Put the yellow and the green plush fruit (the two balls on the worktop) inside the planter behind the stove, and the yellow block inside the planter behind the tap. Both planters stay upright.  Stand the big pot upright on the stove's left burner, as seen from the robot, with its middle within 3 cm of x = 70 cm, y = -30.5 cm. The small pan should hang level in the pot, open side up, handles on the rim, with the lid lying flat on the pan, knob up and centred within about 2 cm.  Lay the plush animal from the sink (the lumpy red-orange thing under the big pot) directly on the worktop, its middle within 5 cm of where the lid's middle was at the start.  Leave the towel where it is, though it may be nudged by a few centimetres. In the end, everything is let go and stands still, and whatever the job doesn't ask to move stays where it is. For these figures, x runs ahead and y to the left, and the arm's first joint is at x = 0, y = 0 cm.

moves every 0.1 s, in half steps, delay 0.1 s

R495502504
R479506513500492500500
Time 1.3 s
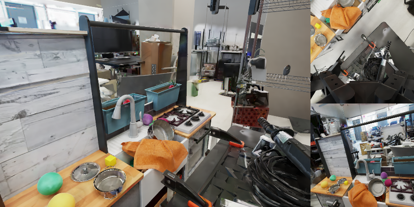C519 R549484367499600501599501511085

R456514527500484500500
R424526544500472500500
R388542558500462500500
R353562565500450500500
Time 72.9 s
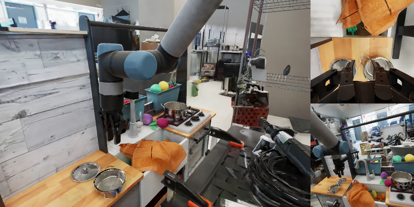C519 R466580382497600494581499441030

R442582401511476496500
R464556434508484498500
R482534464504492499500
R492520482
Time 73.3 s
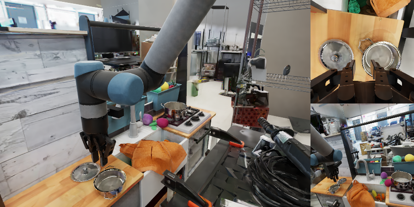C519 R458590370499600500587501450030

R498514492
R499510498
R500508500
R501506502
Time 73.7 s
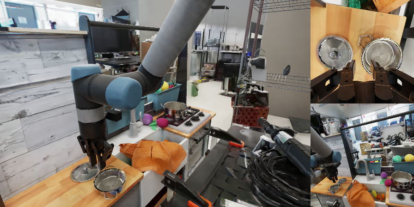C519 R457592368499600500587501451030

hold
hold
hold
hold
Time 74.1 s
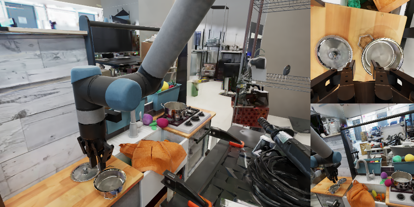C519 R457593368499600500587501451030

hold
R501510502
R501520502
R499532503
R499540504
R499544503
R501546502
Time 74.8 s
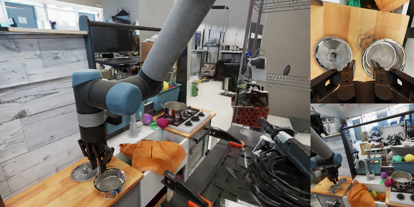C519 R457596368499600500587501451030

R501538502
R500528500
R500518500
R500510500
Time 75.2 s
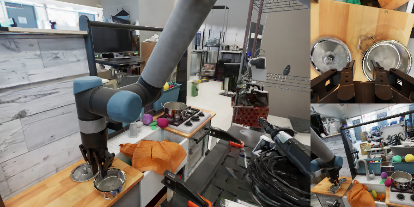C519 R457600368499600500587501451030

R500506500
R500504500500500500470
R500504500500500500470
R500502500500500500470
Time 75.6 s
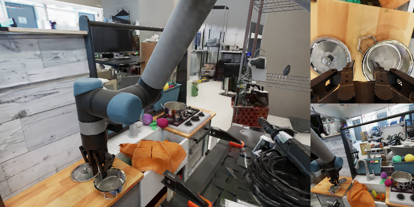C519 R457601368499600500587501451030

hold
R500490500500500500481
R500478500500500500491
R500468500500500500491
